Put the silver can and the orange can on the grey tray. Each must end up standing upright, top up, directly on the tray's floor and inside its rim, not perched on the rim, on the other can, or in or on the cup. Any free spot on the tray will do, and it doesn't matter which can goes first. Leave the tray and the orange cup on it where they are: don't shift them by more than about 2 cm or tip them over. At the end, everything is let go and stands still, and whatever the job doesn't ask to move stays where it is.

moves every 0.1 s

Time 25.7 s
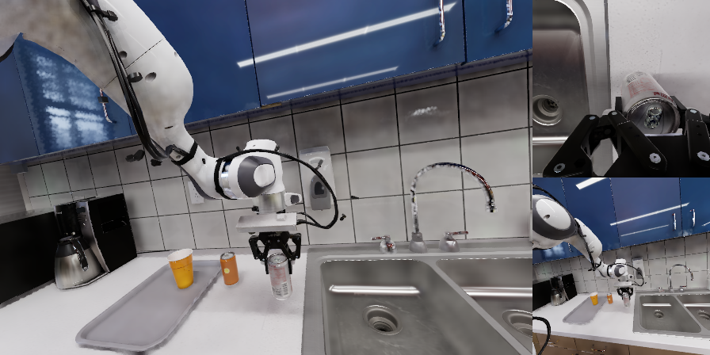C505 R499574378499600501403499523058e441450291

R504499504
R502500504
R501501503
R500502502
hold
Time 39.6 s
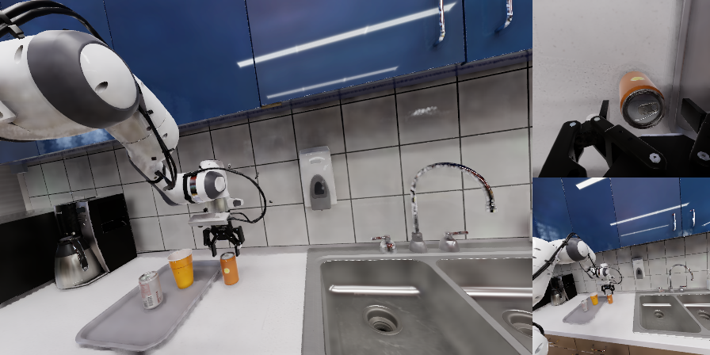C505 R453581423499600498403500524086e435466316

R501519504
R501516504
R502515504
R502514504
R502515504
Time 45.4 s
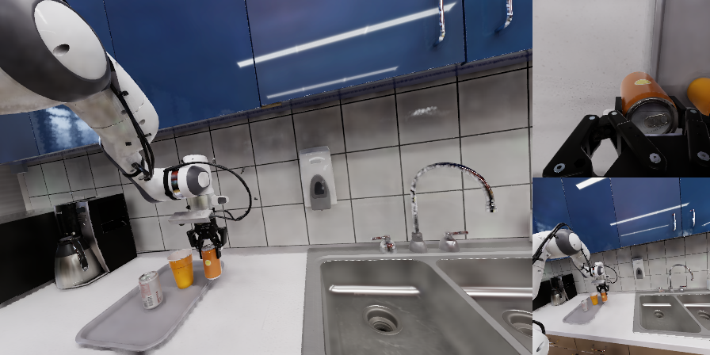C505 R440575414499600497403499522058e431458308

R468494462503502498490
R467495461503502498490
R467495461503502499490
R469495463503502499490
R468495462504502499490
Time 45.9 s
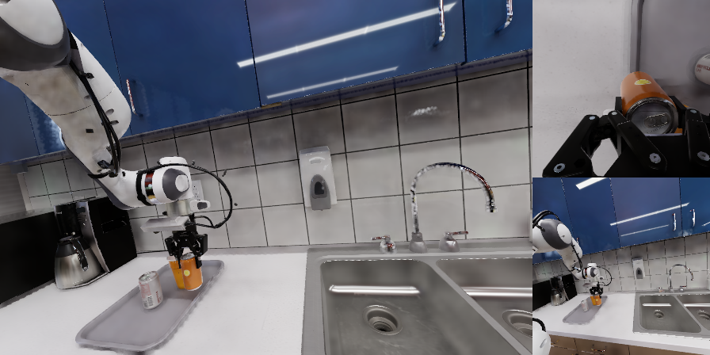C505 R427575402499600497403499523058e426452299

R467495462504502499490
R468495463504502499490
R467495463504502499490
R467496463504502499490
R469497465504502499490
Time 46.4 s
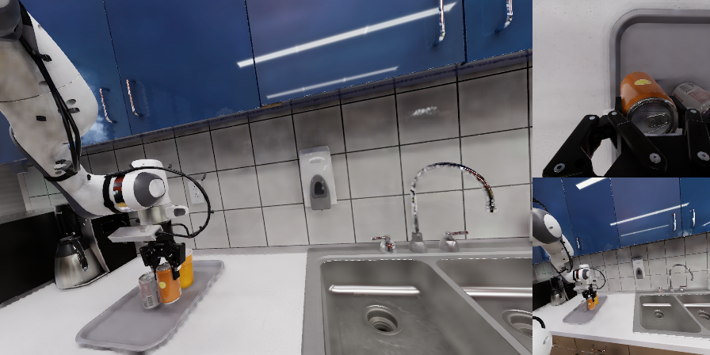C505 R414575390499600497403500523058e422447291

R473505468504502499490
R478512473504502499490
R482516478503502499490
R487515483503501499490
R493514490503501499490
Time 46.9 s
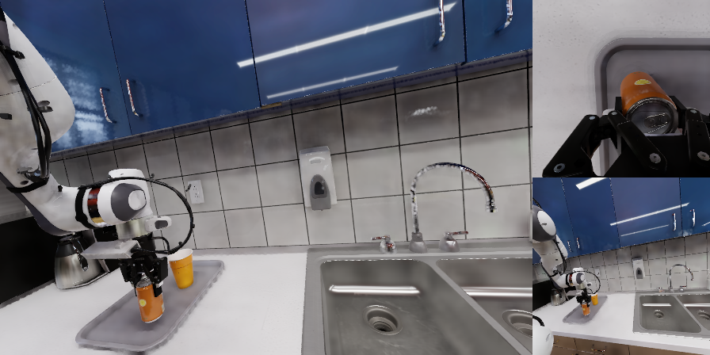C505 R405580382499600497403500523058e420446287

R497513495504501499490
R499513499504501499490
R499513500503501499490
R499512501503501499490
R499512502503501499490
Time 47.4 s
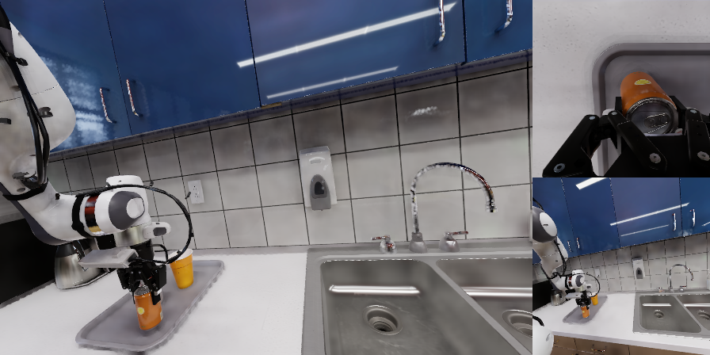C505 R405584380499600498403499523058e420446289

R500512503503501499490
R500512503503501498490
R500510503503501498490
R501507503503500498490
R501504503503500498490
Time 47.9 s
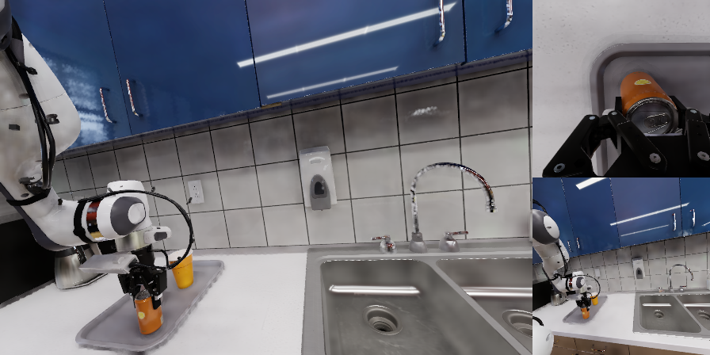C505 R405587380498600497403499524058e420447291

R501502503503500498490
R501501503503500498490
R501501503503500498490
R500502502503500499490
hold
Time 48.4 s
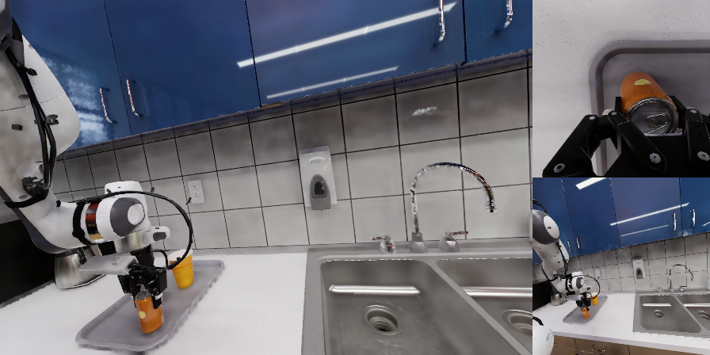C505 R404587381500600499403500524058e420447291

hold
hold
hold
hold
hold
hold
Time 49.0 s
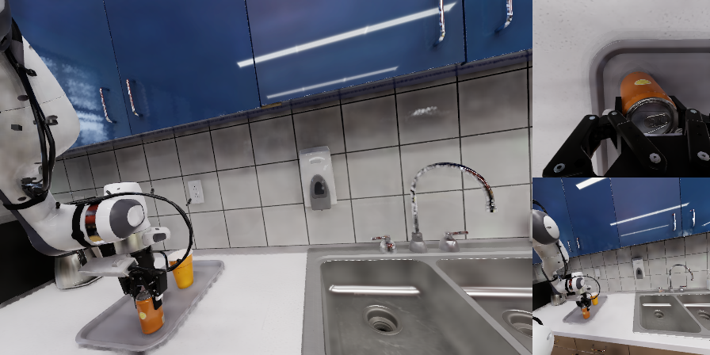C505 R405588381500600500403500524058e420447291

R500499500500500500528
R500499500500500500528
R500499500500500500528
R500499499500500500521
R500499499499500500513
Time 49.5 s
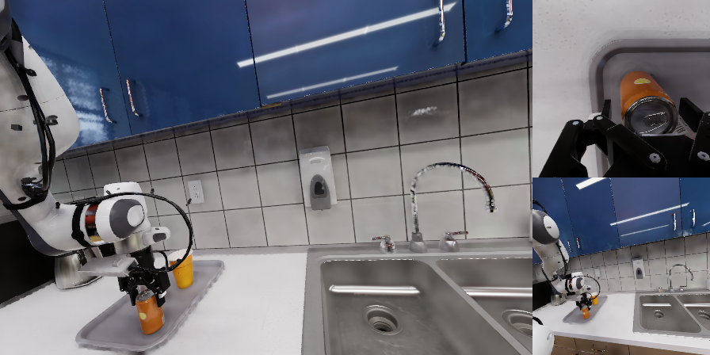C505 R405587381500600501403500524085e420447291

hold
hold
hold
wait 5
R500489499
R500478500
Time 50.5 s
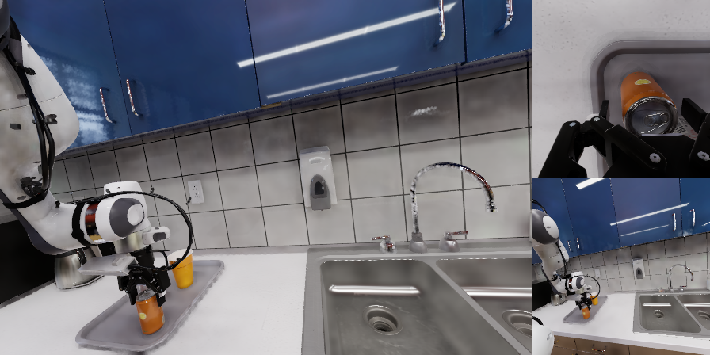C505 R405586381500600500403500524087e420447289

R500461500
R499448500
R498440499
R497437498
R496456497
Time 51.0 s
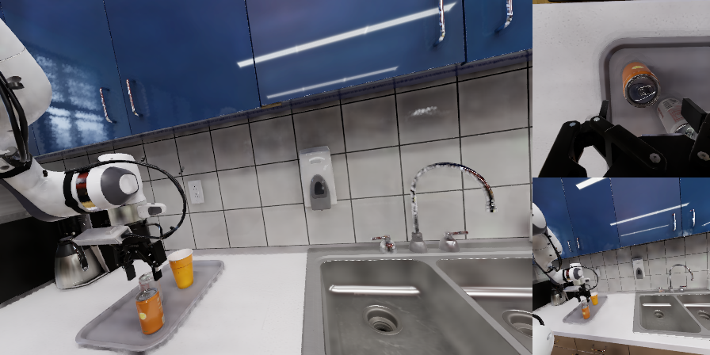C505 R406567381502600500403502526087e419443279

R496477497
R496495498
R496504499
R496506499499498502500
R496506500500498502500
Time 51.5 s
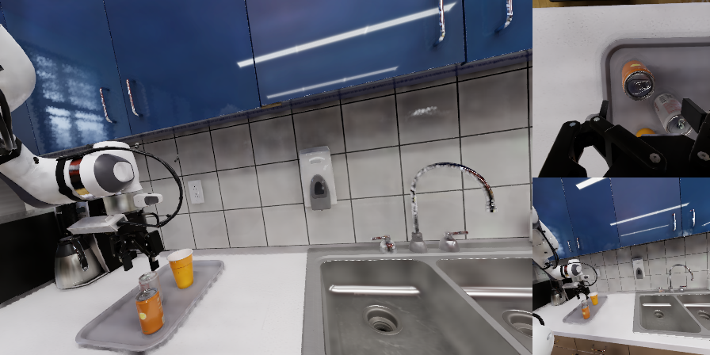C505 R405562381501600500403501525087e419442275

R497506500
R498506501
R500504502
R501502503
R501501503
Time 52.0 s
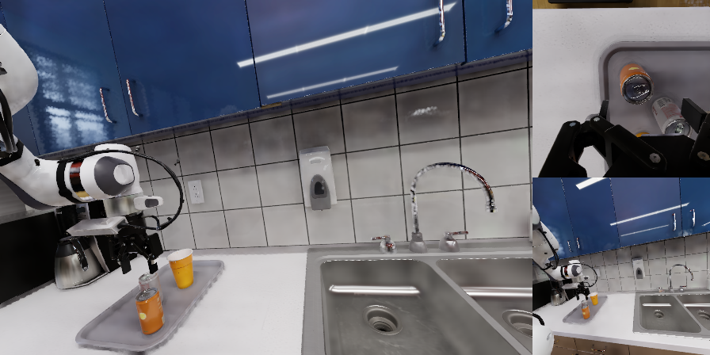C505 R405563380500600499403500524087e419442275

R501500503
hold
hold
hold
hold
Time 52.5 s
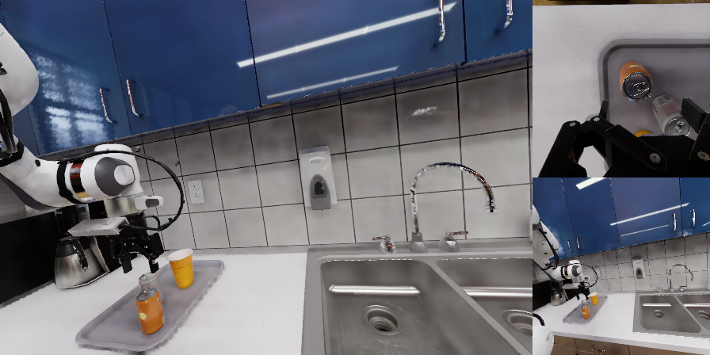C505 R405564381500600501403500524087e419443275

hold
hold
hold
hold
hold
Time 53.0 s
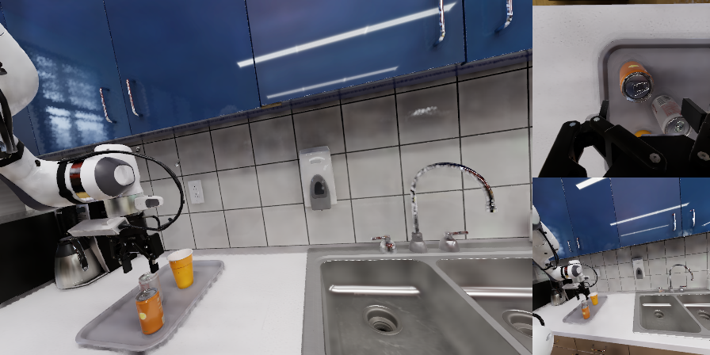C505 R405564381500600501403500524087e419443275

hold
hold
hold
hold
hold
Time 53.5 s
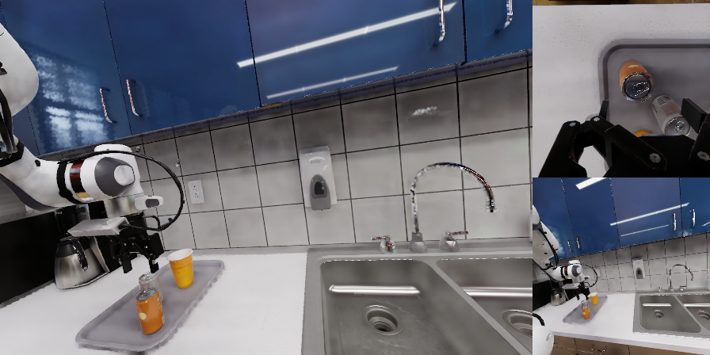C505 R405564381500600501403500524087e419443275

done
